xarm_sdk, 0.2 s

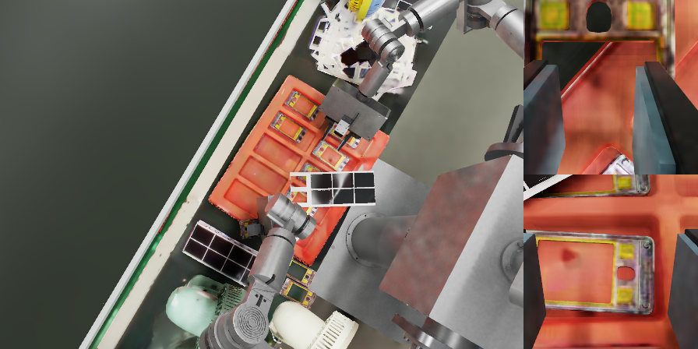R 315 -141 122, 4 64 -77, 100 -6 0, 40. L 370 156 104, 29 18 -94, 61 -79 4, 21. Camera 360 141 1268, 6 -9 -99, -87 -50 -1
right.set_servo_cartesian([314.6, -140.8, 121.9, 180.0, -39.6, 86.7])
right.set_gripper_position(414)
left.set_servo_cartesian([370.2, 156.2, 103.8, 177.7, -19.8, 38.1])
left.set_gripper_position(221)

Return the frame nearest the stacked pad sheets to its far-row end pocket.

right.set_servo_cartesian([314.4, -142.1, 119.5, 180.0, -39.5, 86.7])
right.set_gripper_position(412)
left.set_servo_cartesian([391.6, 139.2, 106.4, 177.7, -21.4, 23.6])
left.set_gripper_position(332)
